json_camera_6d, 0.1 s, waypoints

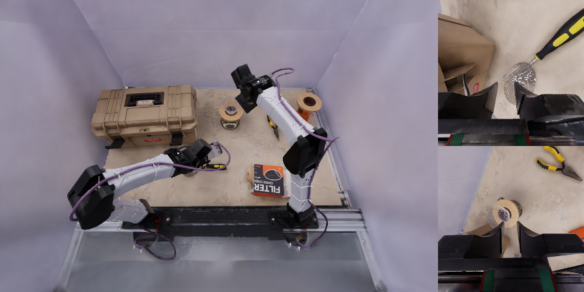R 115 -184 837, 22 -15 96, 61 80 -1, 30. L -127 50 845, 5 -15 99, 46 88 11, 38. Camera 854, 1 -48 -88
{"right": {"position": [0.115, -0.184, 0.837], "rotation": [0.764, -0.587, -0.267, 0.606, 0.795, -0.013], "gripper": 0.030}, "left": {"position": [-0.127, 0.050, 0.845], "rotation": [0.885, -0.451, -0.115, 0.462, 0.880, 0.111], "gripper": 0.038}}

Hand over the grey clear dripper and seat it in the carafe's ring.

{"right": {"position": [0.113, -0.184, 0.836], "rotation": [0.758, -0.599, -0.257, 0.618, 0.786, -0.012], "gripper": 0.030}, "left": {"position": [-0.129, 0.046, 0.843], "rotation": [0.881, -0.456, -0.128, 0.470, 0.876, 0.111], "gripper": 0.038}}
